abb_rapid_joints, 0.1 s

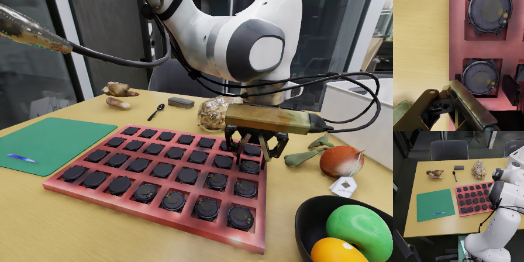R joints -26 25 -1 -109 2 135 -38, 565 -278 29, 1 3 -100, -17 99 3, 53. Camera 156 -345 330, 78 41 -47, 46 -89 -2
MoveAbsJ [-25.6,25.0,-1.3,-109.2,2.2,135.2,-38.5], vmax, fine, tool0;
g_MoveTo 52.7;

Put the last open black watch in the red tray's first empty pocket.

MoveAbsJ [-24.6,23.3,-2.1,-109.3,0.2,133.4,-36.3], vmax, fine, tool0;
g_MoveTo 61.1;
